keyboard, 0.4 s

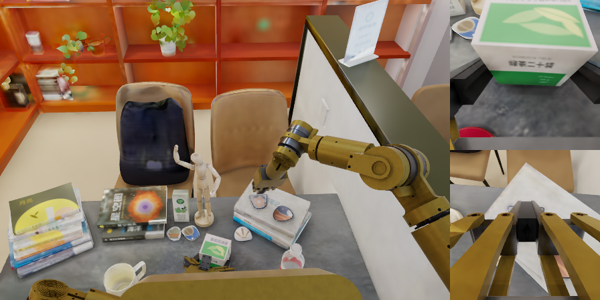R 131 877 814, -6 86 50, 99 -1 13, 0. L -23 987 613, 19 64 74, 97 0 -25, 83. Camera 1014, 1 65 76, 100 -1 0

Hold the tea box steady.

L> a1 f3 s1 x8
